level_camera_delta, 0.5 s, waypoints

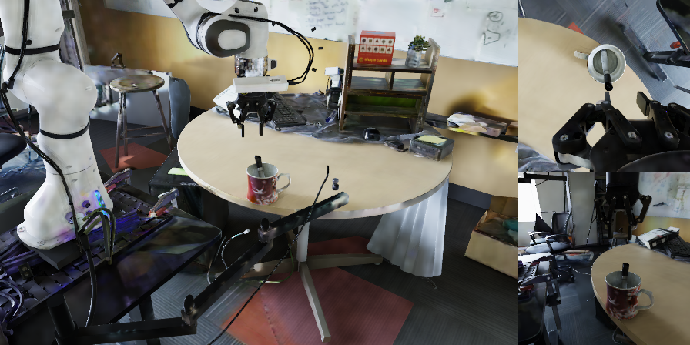R -21 462 1052, 0 100 -2, -98 -1 -19, 48. Camera 656, 0 49 87, 100 0 0

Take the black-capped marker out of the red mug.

R517563504503485499499
